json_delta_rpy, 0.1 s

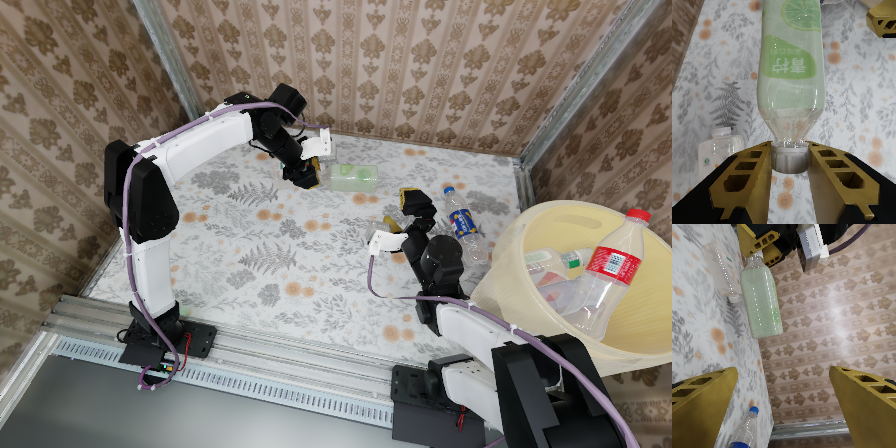R 325 -154 197, 88 48 -2, 12 -20 97, 93. L 397 44 169, 13 -53 -84, -97 -23 0, 30. Camera -92 -100 751, 53 10 -84, 19 -98 0

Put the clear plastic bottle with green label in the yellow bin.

{"right": {"position": {"x": 1.8, "y": 3.2, "z": -2.5}, "rotation": {"roll": -0.7, "pitch": -0.6, "yaw": 0.9}, "grip": 1.00}, "left": {"position": {"x": -3.6, "y": -4.8, "z": 1.3}, "rotation": {"roll": 0.3, "pitch": 0.1, "yaw": -0.7}, "grip": 0.00}}
